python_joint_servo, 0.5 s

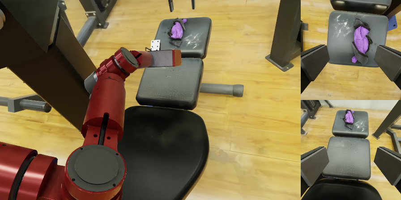R joints 150 -75 -15 96 32 -33 -145, 340 -34 151, 22 65 -73, 95 -31 0, 77. L joints -121 -94 122 -67 -30 91 77, 461 254 118, -9 -29 -95, -95 32 -1, 78. Camera 381 -587 689, -15 59 -79, 96 -12 -27
right.servo_j([2.612, -1.306, -0.270, 1.677, 0.563, -0.577, -2.536])
right.gripper.move(0.077)
left.servo_j([-2.107, -1.637, 2.133, -1.175, -0.527, 1.593, 1.337])
left.gripper.move(0.078)

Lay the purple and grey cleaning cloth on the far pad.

right.gripper.move(0.078)
left.servo_j([-2.119, -1.623, 2.123, -1.227, -0.539, 1.644, 1.322])
